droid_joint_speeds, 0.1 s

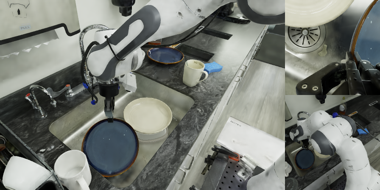R joints 2 33 5 -106 12 130 -43, 593 108 -12, -16 18 -97, -62 74 24, 6. Camera 205 449 542, 44 -63 -64, -80 -60 5

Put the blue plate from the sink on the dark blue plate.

[-0.22, -0.19, -0.04, -0.10, 0.24, -0.11, 0.04, 1.00]
